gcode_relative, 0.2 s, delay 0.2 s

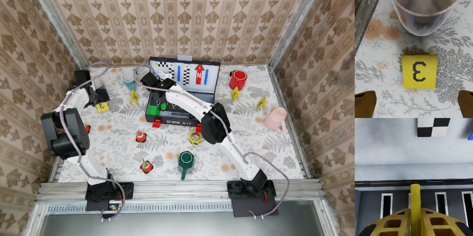R 460 64 102, 65 -10 -76, -15 -99 0, 7. L 419 414 101, 47 18 -87, 37 -93 0, 76. Camera -159 8 901, 51 0 -86, -1 -100 -1

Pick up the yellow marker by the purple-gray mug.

T1 G91 G1 X-0.6 Y0.4 Z-2.0 A0.0 B0.0 C0.0 S0.4
T2 G91 G1 X7.3 Y1.2 Z-13.4 A-0.1 B0.4 C0.0 S76.7
